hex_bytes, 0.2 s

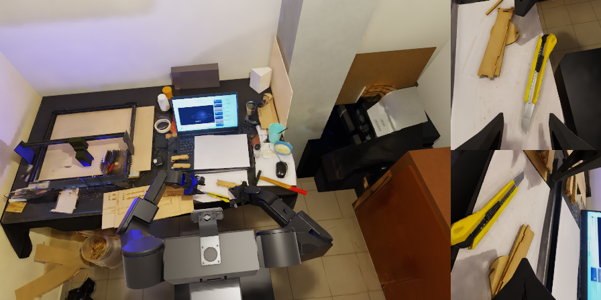R -7 1274 550, -74 50 45, -23 -81 53, 0. L -149 1268 551, 67 74 2, -5 7 -100, 43. Camera 1335, -2 85 52, 100 3 0

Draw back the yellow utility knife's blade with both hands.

87C7D685D8D787268CFE783A8088DA6AA79B8FD92D
